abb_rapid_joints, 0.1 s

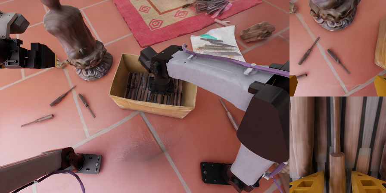R joints 42 119 93 -61 5 47, 314 -36 64, 12 -2 -99, -8 -100 1, 28. L joints 12 78 97 -83 6 10, 278 345 301, 45 -1 -89, 2 -100 2, 93. Camera 57 1 559, 42 6 -90, 6 -100 -4
T_ROB_R: MoveAbsJ [42.0,118.7,93.3,-60.5,5.5,46.7], vmax, fine, tool0;
T_ROB_R: g_MoveTo 27.9;
T_ROB_L: MoveAbsJ [12.4,77.9,96.9,-82.9,6.1,10.1], vmax, fine, tool0;
T_ROB_L: g_MoveTo 93.0;

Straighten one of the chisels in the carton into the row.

T_ROB_R: MoveAbsJ [41.8,118.6,94.0,-61.3,5.5,46.6], vmax, fine, tool0;
T_ROB_R: g_MoveTo 0.0;
